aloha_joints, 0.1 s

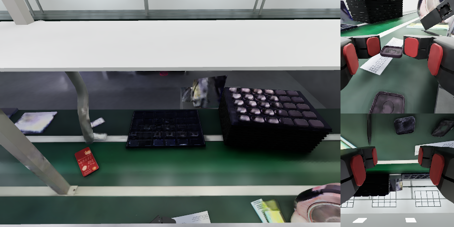R joints 74 -73 -31 112 -74 -119 97, 234 -230 813, 76 0 -65, 2 100 2, 106. L joints -56 -61 156 -92 152 30 -137, 266 -35 790, 52 -82 -23, -85 -52 -7, 17. Torso joints 582. Base. Camera 133 0 1529, 74 0 -68, 0 -100 -1
[-0.979, -1.067, 2.718, -1.609, 2.656, 0.530, -2.384, 0.16, 1.288, -1.266, -0.533, 1.949, -1.298, -2.073, 1.694, 1.00, 0.582, 0.000, 0.000, 0.000]

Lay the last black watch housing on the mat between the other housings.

[-0.935, -1.015, 2.729, -1.656, 2.721, 0.503, -2.423, 0.08, 1.288, -1.266, -0.533, 1.949, -1.298, -2.073, 1.694, 1.00, 0.582, 0.000, 0.000, 0.000]
